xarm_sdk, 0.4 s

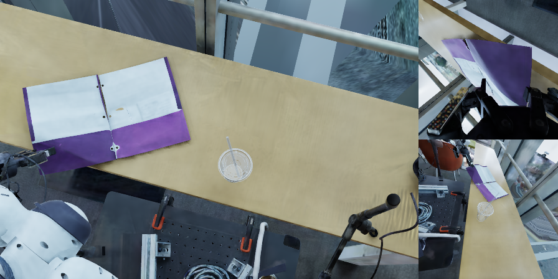R 375 522 67, 64 -49 -60, -3 75 -66, 61. Camera 177 -35 1422, 26 7 -96, 28 -96 0
arm.set_servo_cartesian([375.3, 521.9, 67.1, -132.3, 27.5, -150.4])
arm.set_gripper_position(589)

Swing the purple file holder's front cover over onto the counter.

arm.set_servo_cartesian([365.5, 526.7, 50.4, -132.1, 26.0, -150.9])
arm.set_gripper_position(593)
